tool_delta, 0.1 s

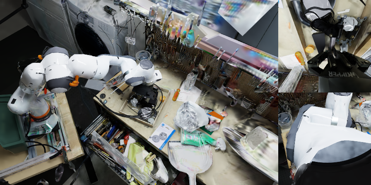R 59 1173 816, 7 99 15, -89 0 45, 16. Camera 1227, 0 82 57, 100 0 0

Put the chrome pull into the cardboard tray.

R491496506500495496484
